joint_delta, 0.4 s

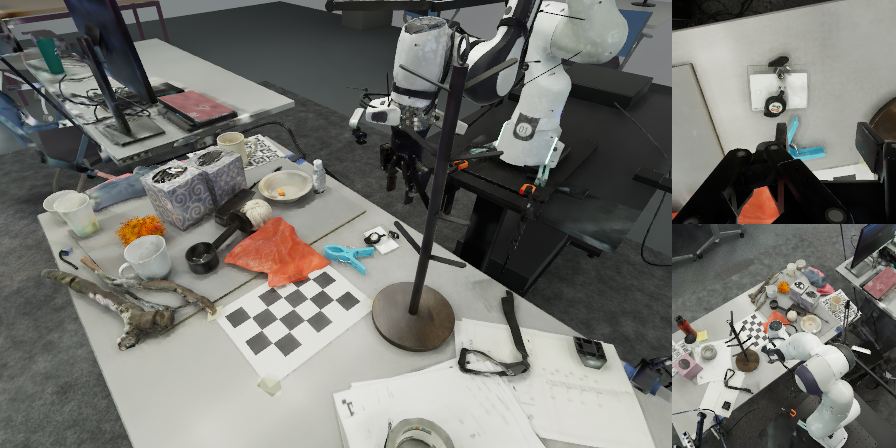R joints -13 11 3 -139 0 152 5, 496 -84 171, 3 0 -100, 23 97 0, 57. Camera 1091 308 657, -55 -54 -64, -71 71 0

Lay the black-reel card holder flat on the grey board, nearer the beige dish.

R464629491586498524445501
